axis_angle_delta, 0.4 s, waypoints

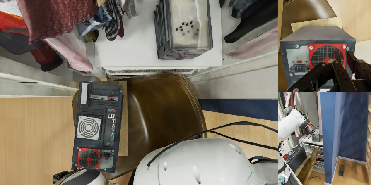R 60 361 -44, 0 1 -100, -27 96 0, 21. Camera 372 317 731, 5 -7 -100, 37 -93 8

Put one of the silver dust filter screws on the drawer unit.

position: -0.3 1.1 -2.5; rotation: -0.73 0.35 0.58 0.9; gripper: 2.0
